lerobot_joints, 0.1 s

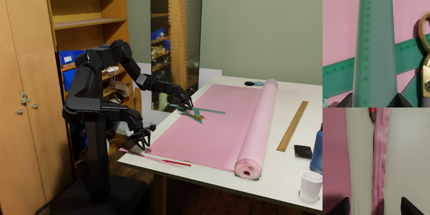R joints -27 56 49 -101 -64 -42 53, 430 -368 61, 43 -7 -90, -12 -99 1, 47. L joints 14 -39 -23 90 41 17 -47, 488 349 44, 67 0 -74, 0 -100 0, 40. Camera 996 -1663 796, -33 88 -34, 94 35 0
{"right_j1.pos": -27.1, "right_j2.pos": 56.0, "right_j3.pos": 49.1, "right_j4.pos": -101.2, "right_j5.pos": -64.2, "right_j6.pos": -42.4, "right_j7.pos": 52.8, "right_grip.pos": 47, "left_j1.pos": 14.3, "left_j2.pos": -38.6, "left_j3.pos": -22.7, "left_j4.pos": 89.8, "left_j5.pos": 40.8, "left_j6.pos": 17.1, "left_j7.pos": -47.2, "left_grip.pos": 40}

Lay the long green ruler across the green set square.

{"right_j1.pos": -26.0, "right_j2.pos": 54.9, "right_j3.pos": 48.5, "right_j4.pos": -99.5, "right_j5.pos": -65.0, "right_j6.pos": -43.0, "right_j7.pos": 51.5, "right_grip.pos": 46, "left_j1.pos": 14.3, "left_j2.pos": -38.6, "left_j3.pos": -22.6, "left_j4.pos": 89.9, "left_j5.pos": 40.7, "left_j6.pos": 16.8, "left_j7.pos": -47.4, "left_grip.pos": 0}
